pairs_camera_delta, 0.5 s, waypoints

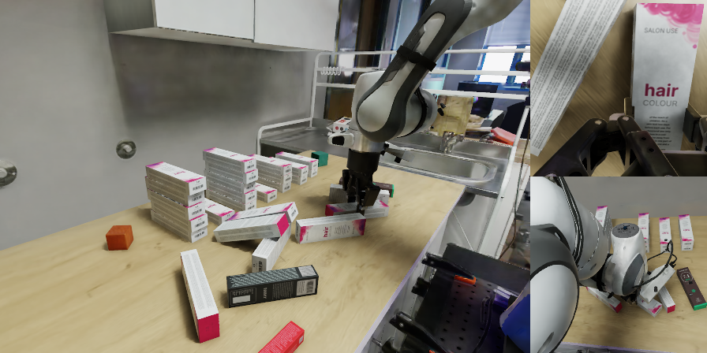R 242 88 758, -2 93 36, 24 36 -90, 45. Camera 365, 2 -94 -35

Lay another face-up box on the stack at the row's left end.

position x=-11 y=-63 z=-23 rotation rx=-0.6 ry=+0.8 rz=+0.0 grip=-39
